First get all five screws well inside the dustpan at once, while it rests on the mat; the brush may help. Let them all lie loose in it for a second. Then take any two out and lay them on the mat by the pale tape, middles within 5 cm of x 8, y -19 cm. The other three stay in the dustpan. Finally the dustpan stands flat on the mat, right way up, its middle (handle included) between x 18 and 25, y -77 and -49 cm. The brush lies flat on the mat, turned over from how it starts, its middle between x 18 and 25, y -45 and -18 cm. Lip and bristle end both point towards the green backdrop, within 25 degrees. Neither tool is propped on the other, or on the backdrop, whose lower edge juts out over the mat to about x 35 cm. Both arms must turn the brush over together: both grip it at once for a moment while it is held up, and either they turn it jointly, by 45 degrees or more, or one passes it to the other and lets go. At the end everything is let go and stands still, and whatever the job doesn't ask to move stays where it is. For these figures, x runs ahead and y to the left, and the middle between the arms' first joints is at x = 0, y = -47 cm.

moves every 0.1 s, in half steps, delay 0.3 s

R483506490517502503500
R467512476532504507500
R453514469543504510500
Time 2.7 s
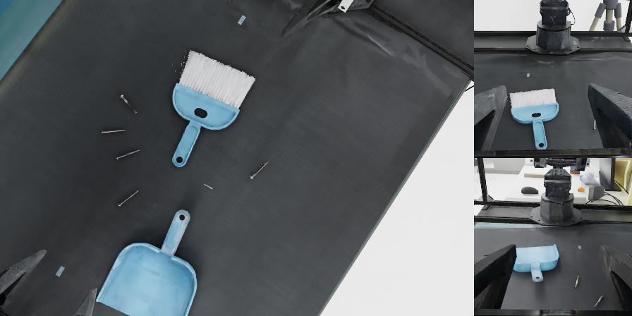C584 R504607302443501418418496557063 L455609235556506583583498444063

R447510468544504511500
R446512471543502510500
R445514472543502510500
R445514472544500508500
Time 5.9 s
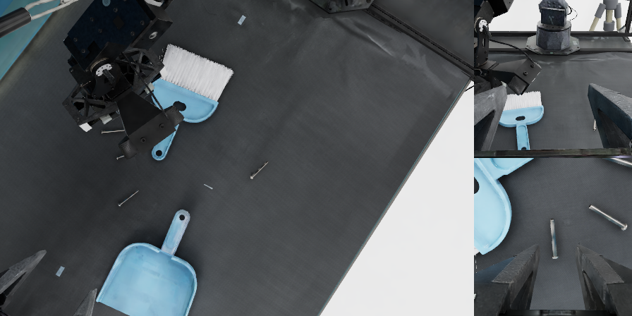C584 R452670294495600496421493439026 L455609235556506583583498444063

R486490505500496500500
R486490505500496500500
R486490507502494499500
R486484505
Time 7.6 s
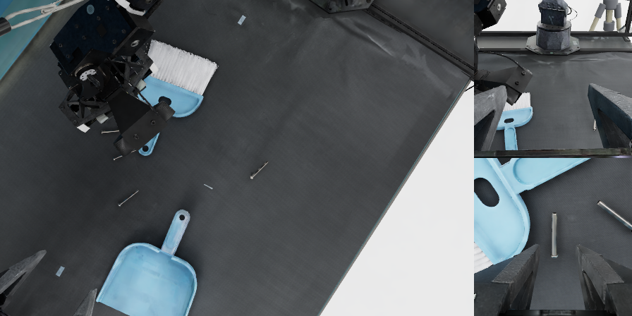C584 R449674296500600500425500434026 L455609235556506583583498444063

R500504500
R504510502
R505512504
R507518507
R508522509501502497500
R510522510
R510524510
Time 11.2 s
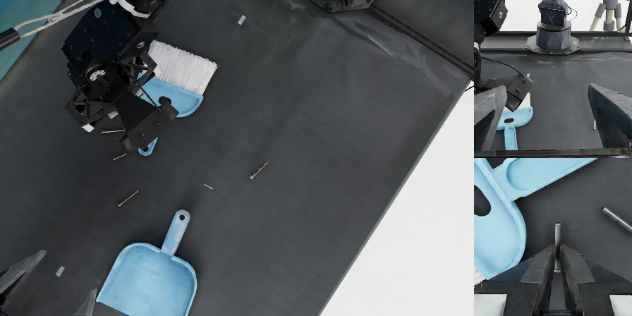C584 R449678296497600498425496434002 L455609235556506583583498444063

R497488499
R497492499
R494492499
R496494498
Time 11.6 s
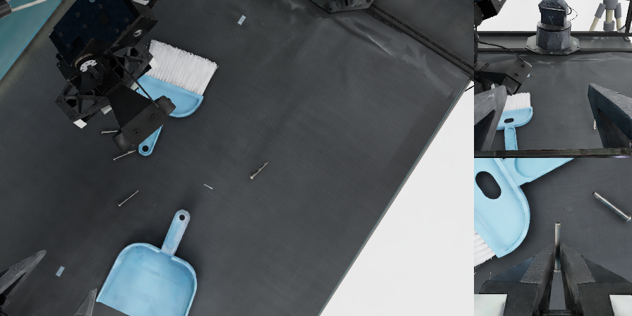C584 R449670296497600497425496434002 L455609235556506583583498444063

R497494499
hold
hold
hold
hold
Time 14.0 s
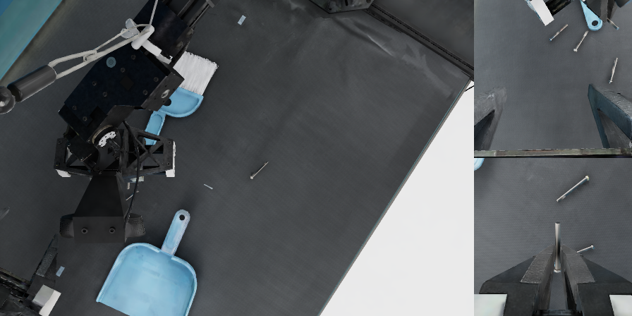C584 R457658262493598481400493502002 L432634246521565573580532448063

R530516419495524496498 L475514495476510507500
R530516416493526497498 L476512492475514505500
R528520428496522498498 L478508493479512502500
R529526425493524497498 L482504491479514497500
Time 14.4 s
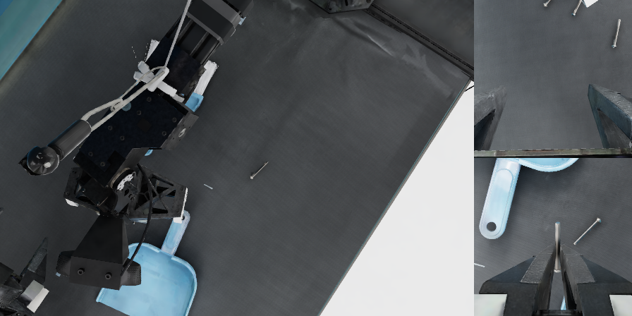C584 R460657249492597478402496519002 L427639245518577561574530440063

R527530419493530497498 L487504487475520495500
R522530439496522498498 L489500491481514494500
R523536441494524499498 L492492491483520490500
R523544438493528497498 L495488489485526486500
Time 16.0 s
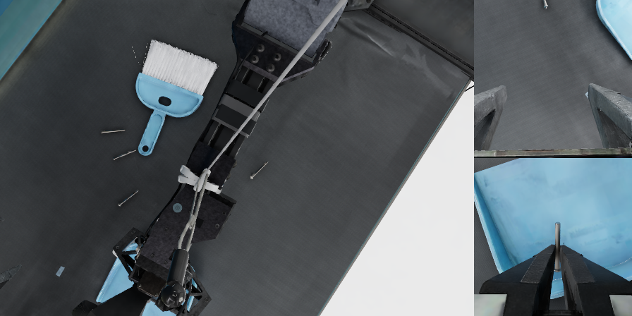C584 R467670220482594471425506566002 L422641239547586521539501408063

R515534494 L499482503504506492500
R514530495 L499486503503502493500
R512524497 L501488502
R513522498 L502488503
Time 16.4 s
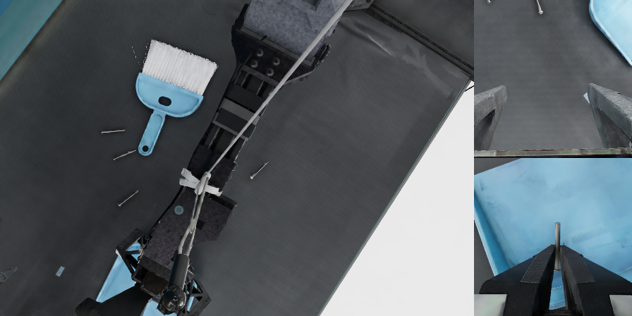C584 R467673220482594470427507568002 L422640239552584519535499406063

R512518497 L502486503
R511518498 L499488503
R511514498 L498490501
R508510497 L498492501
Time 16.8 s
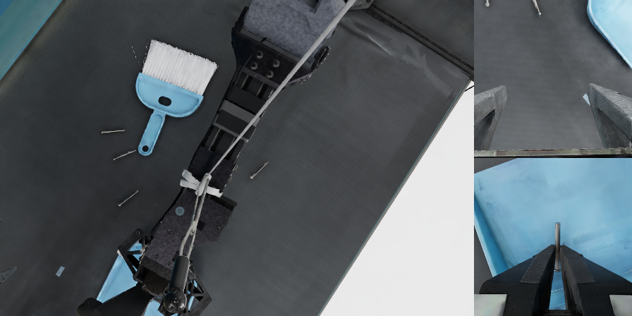C584 R467675220482594471427507568002 L422640239553583518534499406063

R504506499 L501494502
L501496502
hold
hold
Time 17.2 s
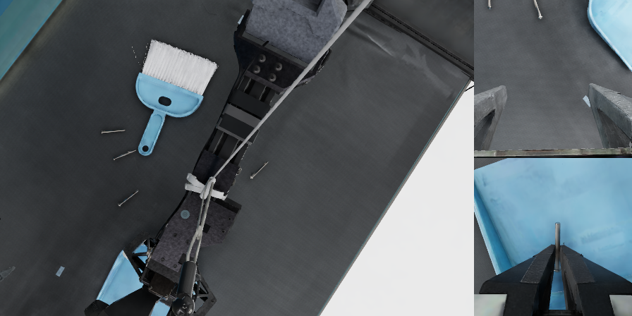C584 R469676219482594471426507567002 L422639239554582519535499406063

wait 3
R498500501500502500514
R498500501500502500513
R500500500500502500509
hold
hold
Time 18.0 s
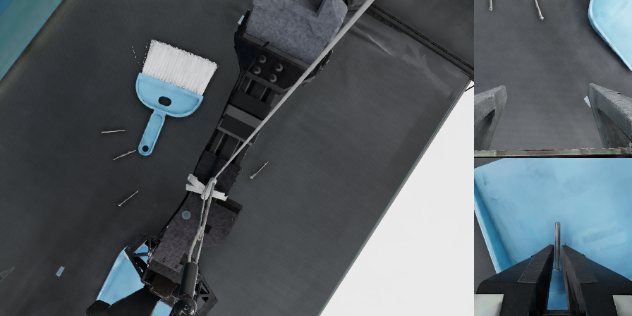C584 R469677219482594471426506567009 L422638239554582519535499406063

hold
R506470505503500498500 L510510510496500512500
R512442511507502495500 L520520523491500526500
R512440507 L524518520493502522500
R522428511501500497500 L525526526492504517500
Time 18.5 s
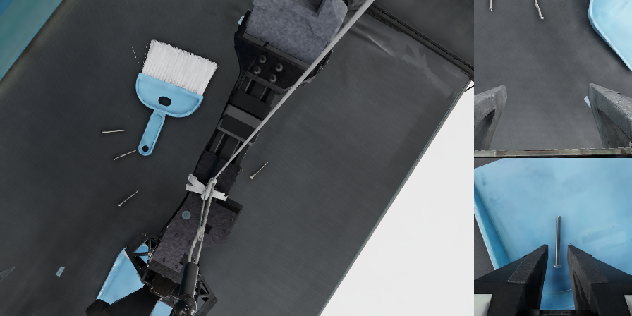C584 R469677219482594472427506568014 L422638239553582519535499406063

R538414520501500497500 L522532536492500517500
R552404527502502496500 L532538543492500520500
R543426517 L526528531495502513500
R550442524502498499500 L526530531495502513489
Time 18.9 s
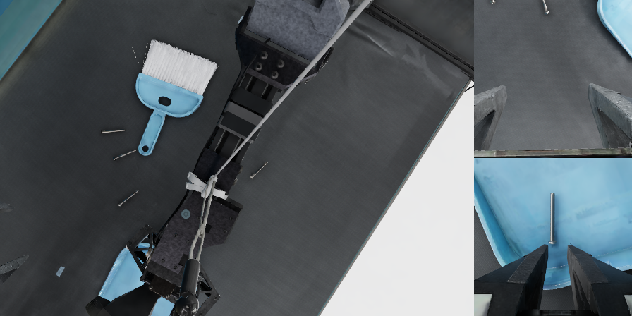C584 R472673224486597479428505569014 L426641243543589516535500406063

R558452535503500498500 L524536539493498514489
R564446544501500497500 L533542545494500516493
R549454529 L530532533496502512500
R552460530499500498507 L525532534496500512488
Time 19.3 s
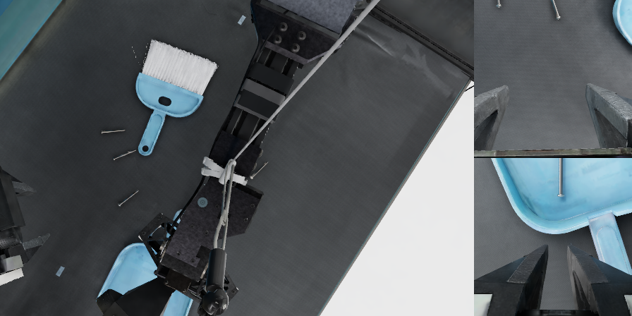C584 R480665229488598483429504570014 L431646249535593513535500406056

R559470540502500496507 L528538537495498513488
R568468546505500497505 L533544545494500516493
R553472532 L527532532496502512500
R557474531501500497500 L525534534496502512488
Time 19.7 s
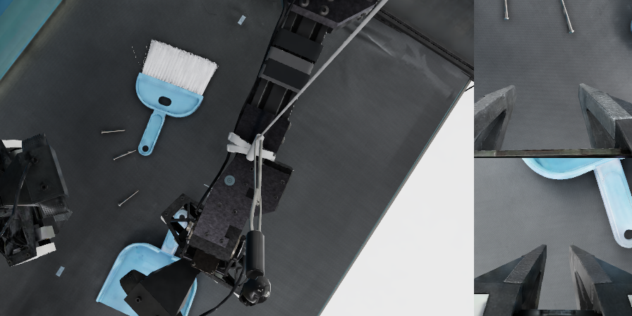C584 R488661236490598485429503571018 L436652256528595510535499406045

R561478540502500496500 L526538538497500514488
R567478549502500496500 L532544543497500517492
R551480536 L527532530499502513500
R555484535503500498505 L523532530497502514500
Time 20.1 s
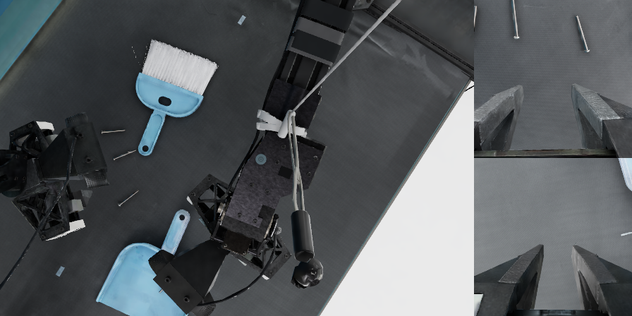C584 R498659243493599489430503571021 L441658262521598506535499406034

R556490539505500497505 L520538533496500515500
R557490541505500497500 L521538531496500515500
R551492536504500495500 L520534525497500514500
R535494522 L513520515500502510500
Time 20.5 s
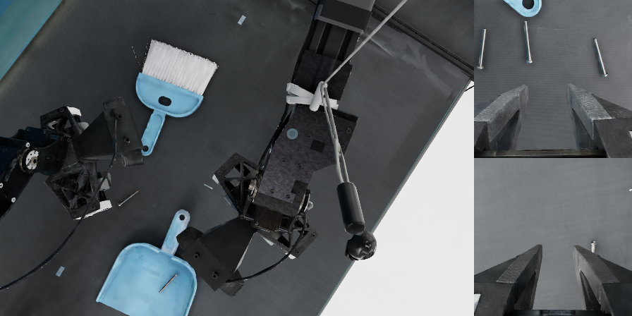C584 R507658251495599492431502572024 L446665268513599504534499406029

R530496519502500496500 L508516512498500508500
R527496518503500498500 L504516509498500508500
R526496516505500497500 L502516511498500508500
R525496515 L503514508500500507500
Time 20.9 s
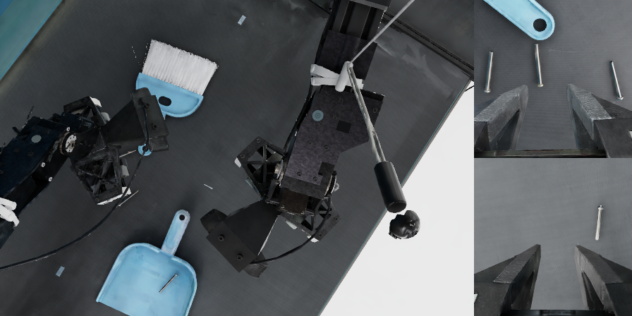C584 R514658256497600494431502572025 L449670271507600501534499406029

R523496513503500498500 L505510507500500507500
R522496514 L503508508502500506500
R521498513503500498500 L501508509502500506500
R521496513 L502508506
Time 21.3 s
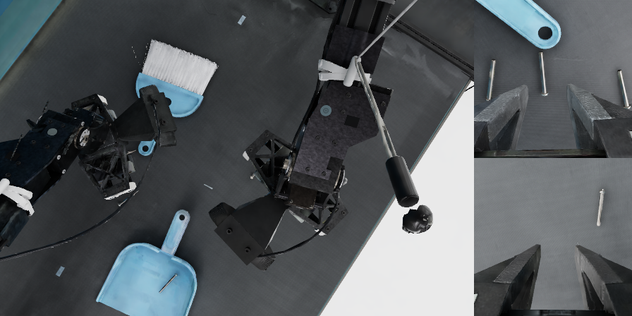C584 R517658259498600497432501573025 L450673273503600500535499406029

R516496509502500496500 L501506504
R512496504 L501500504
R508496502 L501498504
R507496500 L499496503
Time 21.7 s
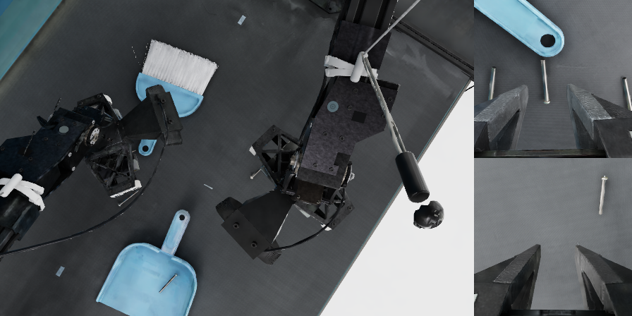C584 R520658261500600499432501573025 L451676273501600499535499406029

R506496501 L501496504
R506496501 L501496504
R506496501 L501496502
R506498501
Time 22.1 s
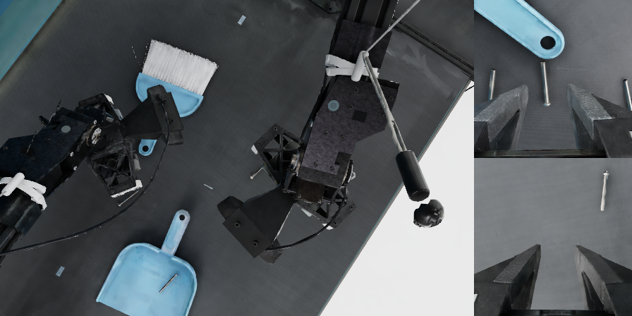C584 R520658261501600499432501573025 L451676273500600499535499406029

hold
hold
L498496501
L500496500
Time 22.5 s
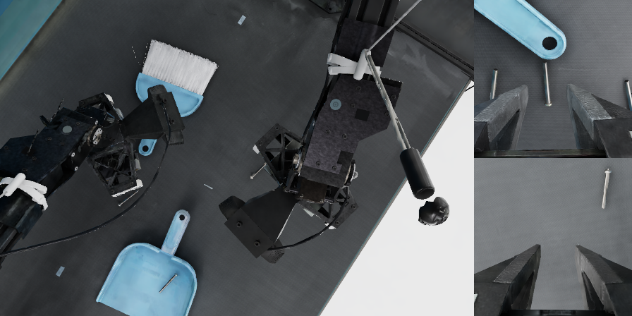C584 R521658261501600499432501573025 L451676274500600500535500406029

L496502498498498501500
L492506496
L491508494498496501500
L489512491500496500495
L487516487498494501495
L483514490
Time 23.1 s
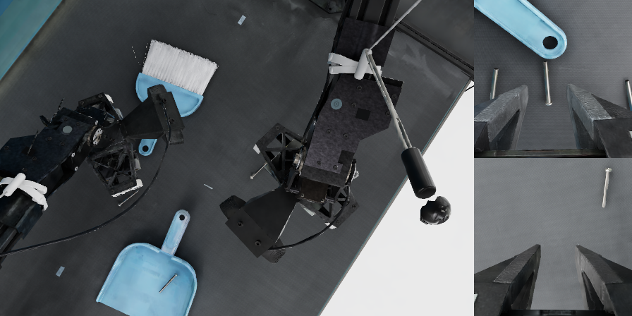C584 R521658261501600499432501573025 L451676274500600500535500406029

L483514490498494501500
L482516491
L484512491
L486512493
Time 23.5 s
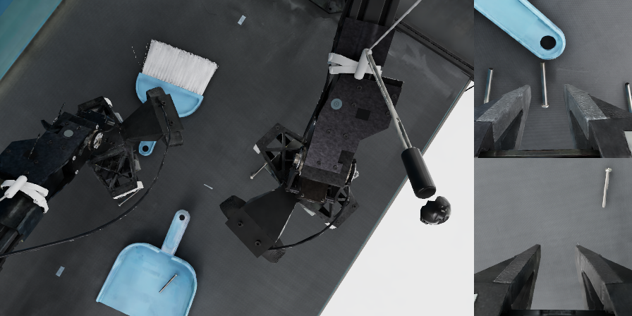C584 R521658261501600499432501573025 L450678273500600500537501407025

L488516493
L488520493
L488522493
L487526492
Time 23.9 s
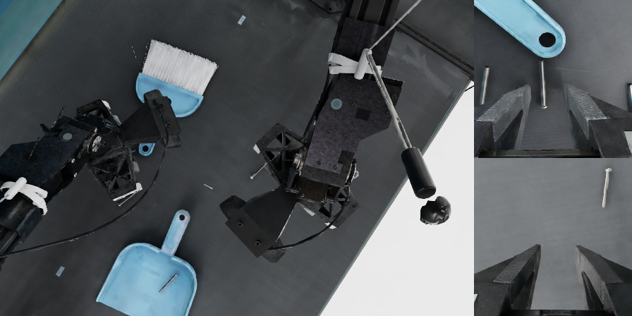C584 R521658261501600499432501573025 L449679272500600501538501408025

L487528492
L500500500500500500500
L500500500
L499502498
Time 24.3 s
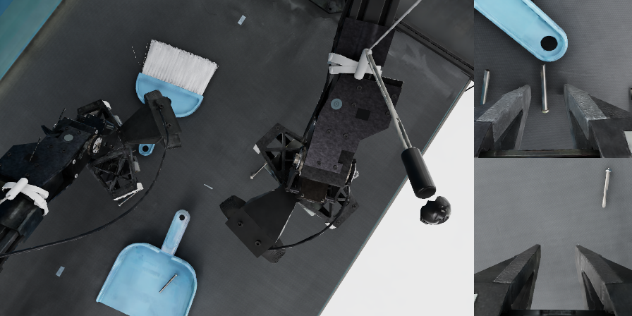C584 R521658261501600499432501573025 L449680273500600502538502408025

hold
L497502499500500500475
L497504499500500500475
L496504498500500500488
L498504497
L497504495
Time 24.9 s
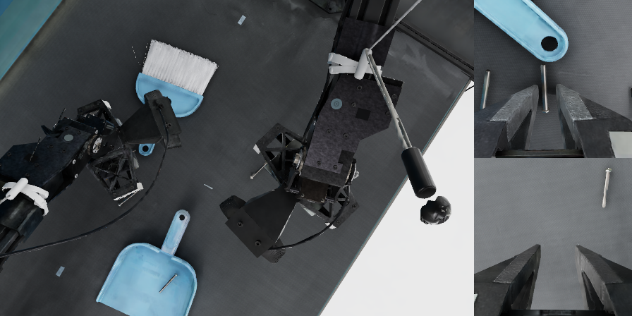C584 R521658261501600499432501573025 L449680273500600502538502408007

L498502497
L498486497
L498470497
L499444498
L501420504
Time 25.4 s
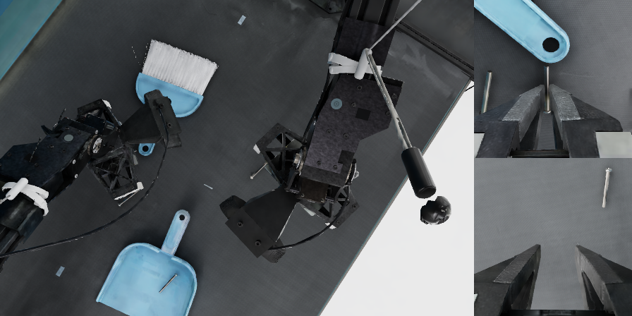C584 R521658261501600499432501573025 L449680273500600503538502408002

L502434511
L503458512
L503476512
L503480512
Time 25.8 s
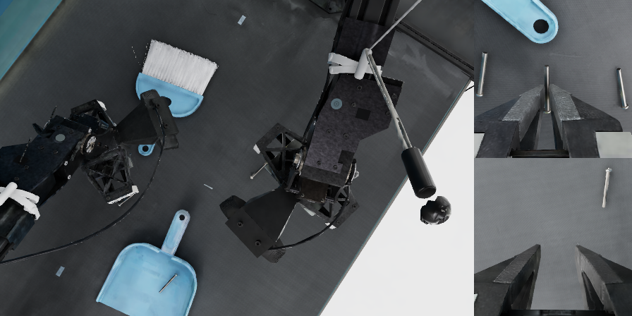C584 R521658261501600499432501573025 L449674271499600500538500408002

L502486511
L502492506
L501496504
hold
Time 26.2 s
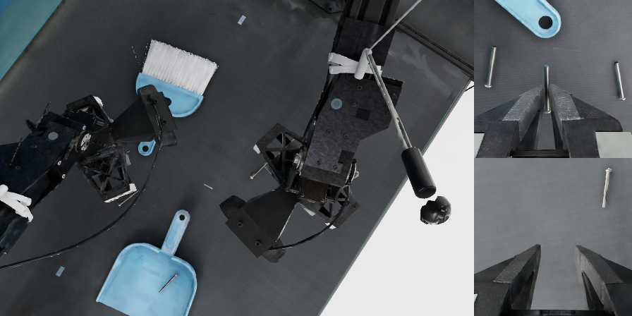C584 R521658261501600499432501573025 L449670272500600501538501408002

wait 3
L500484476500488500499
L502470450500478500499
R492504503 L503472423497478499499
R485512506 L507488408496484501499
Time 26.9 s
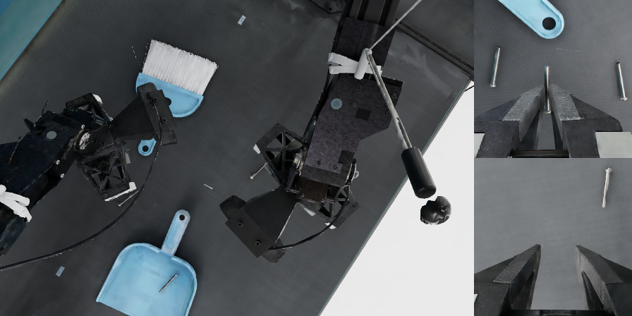C584 R521658261501600499432501573025 L449669272500600502539502408002

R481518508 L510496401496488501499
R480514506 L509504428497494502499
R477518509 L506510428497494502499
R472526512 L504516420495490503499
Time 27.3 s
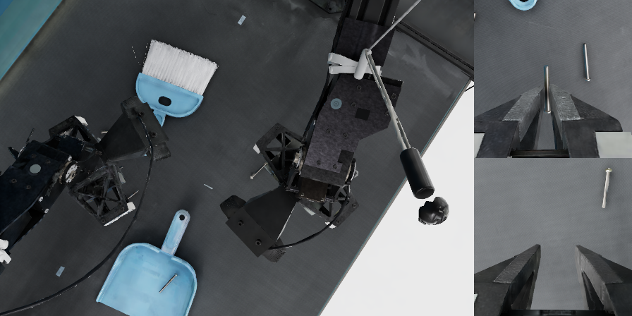C584 R521658261501600499431501573025 L449663262500600503552503414002

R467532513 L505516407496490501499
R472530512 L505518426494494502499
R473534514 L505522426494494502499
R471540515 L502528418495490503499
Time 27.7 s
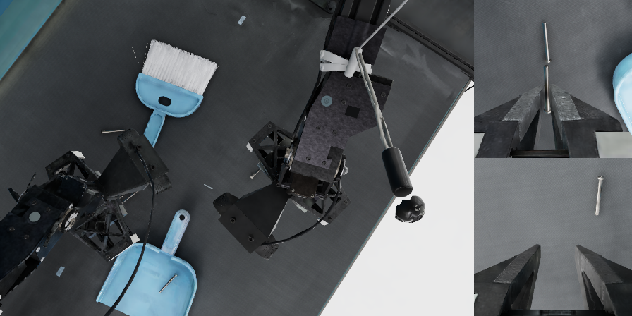C584 R518660262500600497431502572025 L450662250500600504557503418002

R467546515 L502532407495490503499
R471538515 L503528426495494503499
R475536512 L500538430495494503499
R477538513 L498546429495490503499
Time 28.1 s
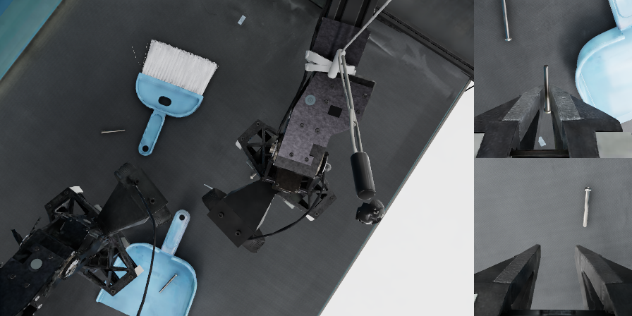C584 R514664263500600497431502572025 L451663238501600504563503422002

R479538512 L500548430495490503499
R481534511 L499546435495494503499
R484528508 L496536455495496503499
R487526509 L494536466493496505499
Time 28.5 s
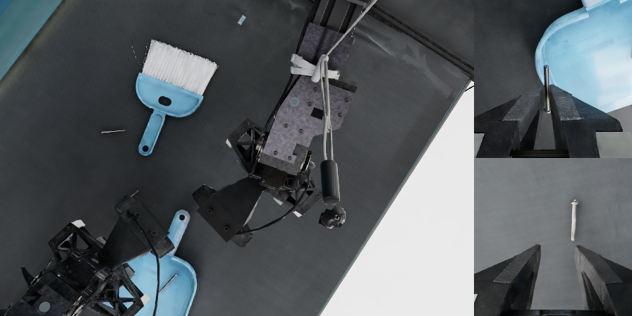C584 R511668264500600497431502573025 L452667228501600504568502427002

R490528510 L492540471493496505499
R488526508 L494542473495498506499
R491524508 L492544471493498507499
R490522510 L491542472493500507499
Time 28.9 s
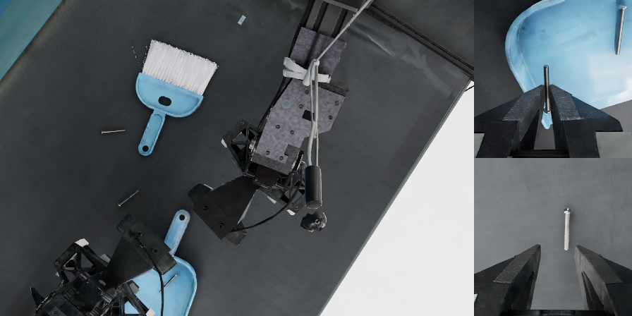C584 R509671265500600497431502573025 L452670223502600505571502429002

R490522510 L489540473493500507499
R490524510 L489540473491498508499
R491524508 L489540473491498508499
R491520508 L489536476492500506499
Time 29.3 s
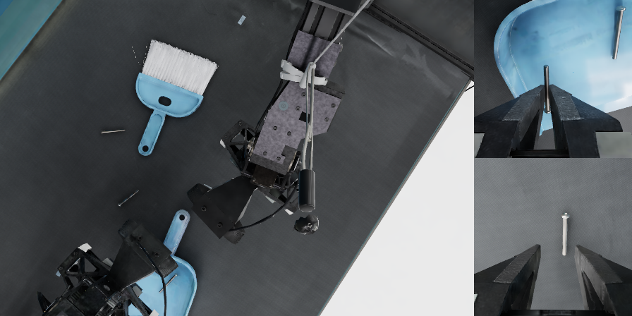C584 R509672265500600497431502573025 L453674221502600506572502431002

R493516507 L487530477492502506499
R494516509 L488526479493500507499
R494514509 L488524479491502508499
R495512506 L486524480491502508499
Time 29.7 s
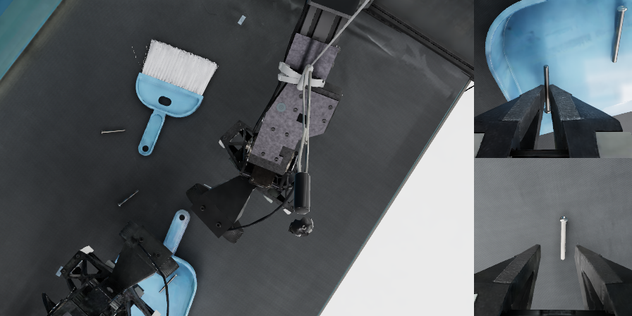C584 R509674265500600497431502573025 L453676220502600505573502432002

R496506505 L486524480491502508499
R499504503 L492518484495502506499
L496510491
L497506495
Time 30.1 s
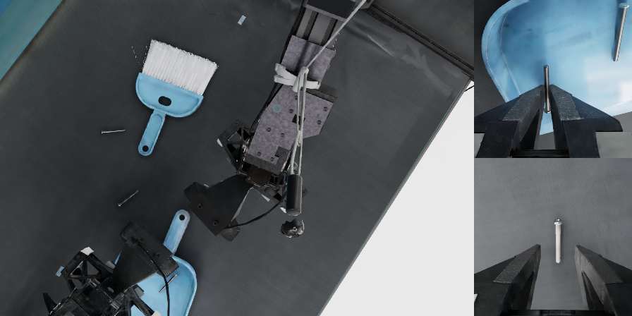C584 R508675266500600499432501573025 L452677219501600504574502432002

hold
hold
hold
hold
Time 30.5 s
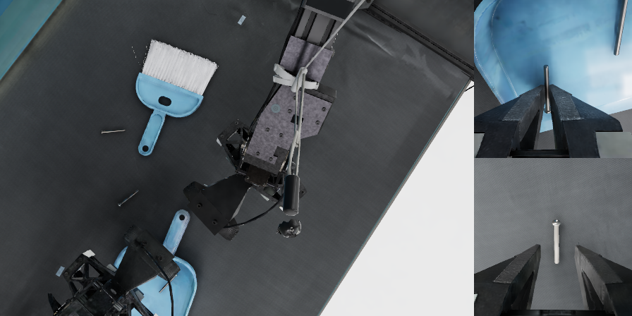C584 R508675266500600499432501573025 L452679217499600502573502431002

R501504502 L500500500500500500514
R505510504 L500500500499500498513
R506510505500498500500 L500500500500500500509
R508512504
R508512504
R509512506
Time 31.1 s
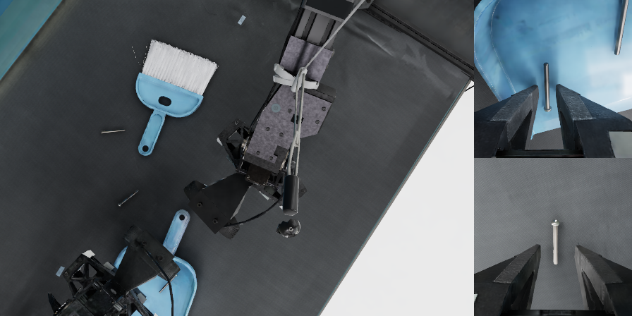C584 R508676267500600499432501573025 L451679217499600502573502431013

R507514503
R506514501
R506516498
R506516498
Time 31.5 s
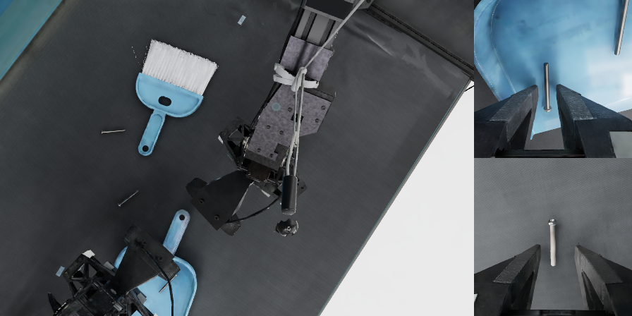C584 R508678268500600499432501573025 L451679217499600502573502431013

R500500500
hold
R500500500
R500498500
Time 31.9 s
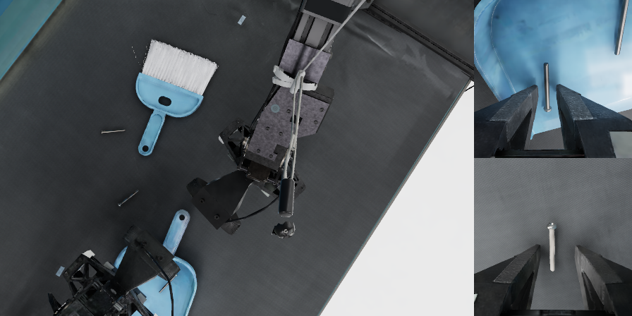C584 R508680268500600499432501573025 L451679217499600502573502431013

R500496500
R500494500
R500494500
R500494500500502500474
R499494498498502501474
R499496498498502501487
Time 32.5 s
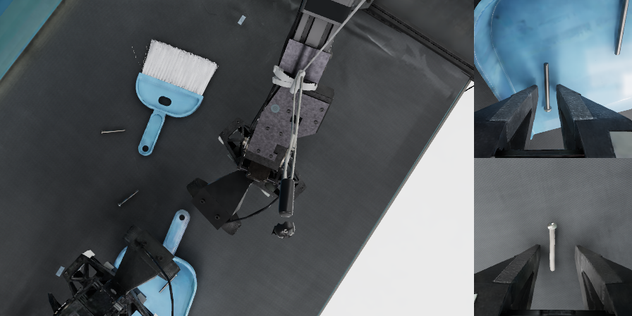C584 R508680268500600499431501573026 L451679217499600502573502431013

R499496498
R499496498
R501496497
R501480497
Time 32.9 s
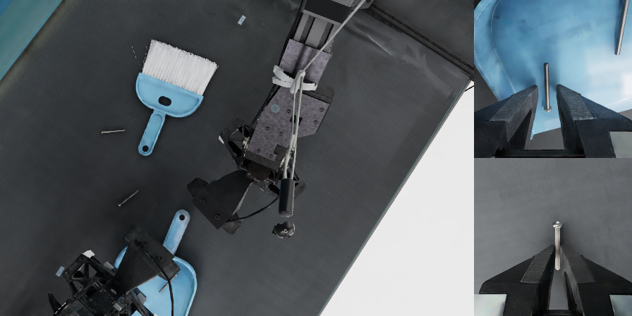C584 R508680268501600499431501573002 L451679217499600502573502431013

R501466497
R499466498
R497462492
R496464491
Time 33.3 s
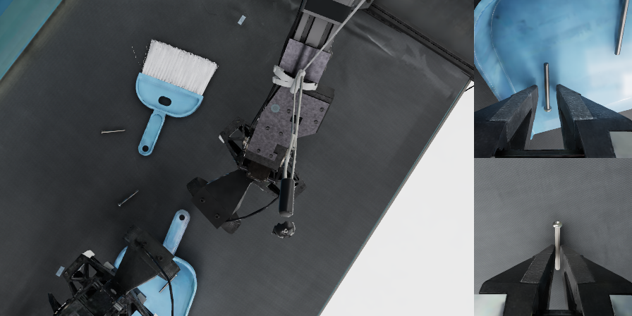C584 R509679269501600500432501573002 L451679217499600502573502431013

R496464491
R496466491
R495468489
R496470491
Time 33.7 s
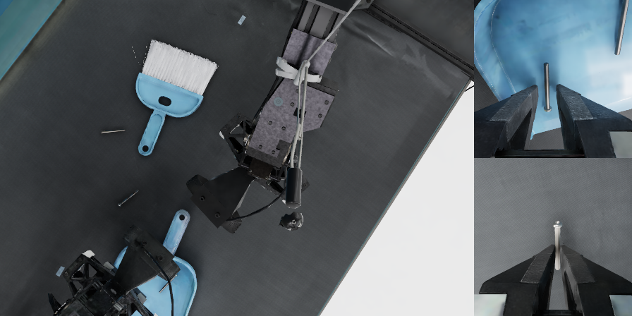C584 R509675269501600500432501573002 L451679217499600502573502431013

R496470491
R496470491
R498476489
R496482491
